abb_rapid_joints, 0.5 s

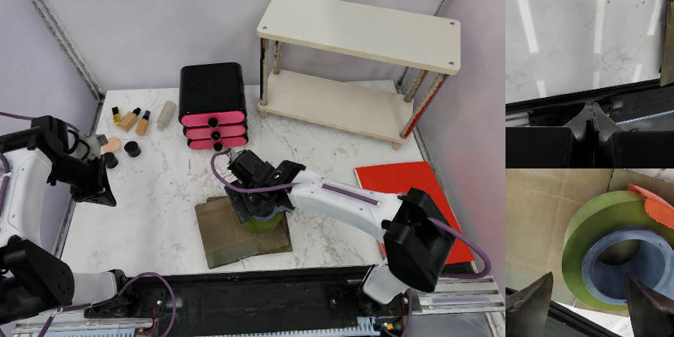R joints 52 94 68 -38 4 22, 216 -16 105, 32 32 -89, 52 -85 -12, 66. L joints 17 79 73 -78 17 10, 213 325 178, 17 -26 -95, 9 -96 28, 0. Camera -101 -35 858, 51 2 -86, 0 -100 -2
T_ROB_R: MoveAbsJ [52.2,93.6,67.8,-38.4,3.7,22.2], vmax, fine, tool0;
T_ROB_R: g_MoveTo 65.9;
T_ROB_L: MoveAbsJ [16.9,79.0,72.7,-78.3,17.2,9.5], vmax, fine, tool0;
T_ROB_L: g_MoveTo 0.0;

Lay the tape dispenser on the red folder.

T_ROB_R: MoveAbsJ [52.4,95.7,64.3,-30.5,2.0,22.0], vmax, fine, tool0;
T_ROB_R: g_MoveTo 65.8;
